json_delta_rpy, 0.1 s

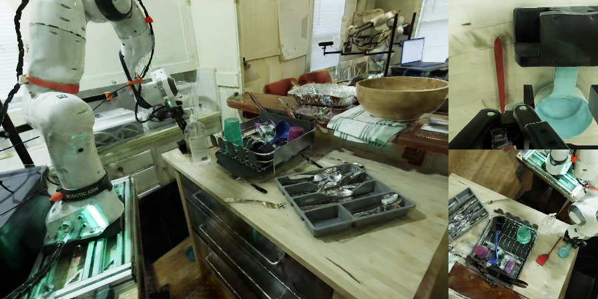R 388 415 83, 21 0 -98, -4 100 -1, 45. Camera 203 -671 490, 30 85 -43, 92 -38 -10

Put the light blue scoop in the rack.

{"arm": {"position": {"x": 0.0, "y": 0.1, "z": 0.4}, "grip": 0.53}}
